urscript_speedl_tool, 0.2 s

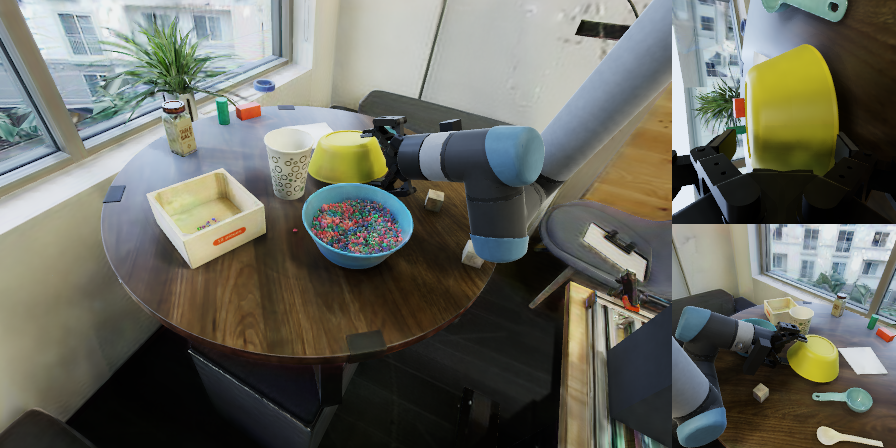R 97 326 563, -54 48 69, 29 88 -38, 84. Camera 396, 6 67 74, 100 -9 0

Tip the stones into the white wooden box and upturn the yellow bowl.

speedl(in_tool([-0.002, 0.066, -0.003, -0.33, 0.00, -0.01]), a=5)
rq_move(1)
